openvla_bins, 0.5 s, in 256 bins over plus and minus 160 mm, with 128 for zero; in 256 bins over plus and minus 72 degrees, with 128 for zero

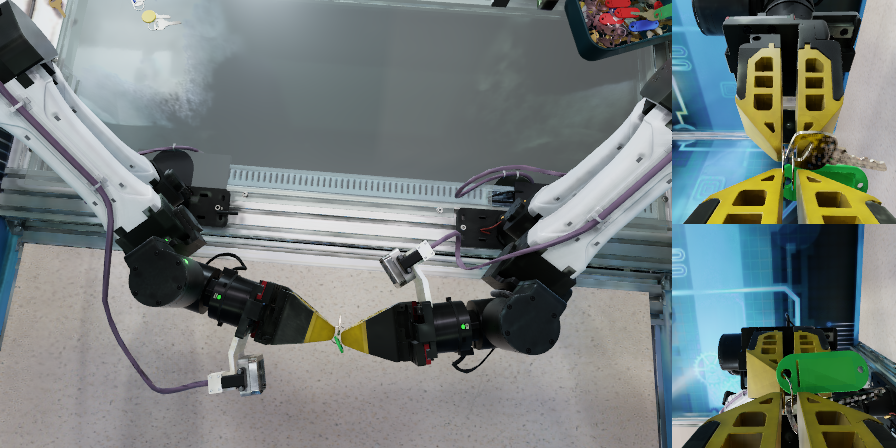R -12 123 503, 95 30 -8, 2 18 98, 5. L 17 133 500, -99 10 -1, 1 19 98, 6. Camera 752, 0 -20 -98

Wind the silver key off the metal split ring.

121 133 127 128 128 129 0 130 133 127 133 127 126 57
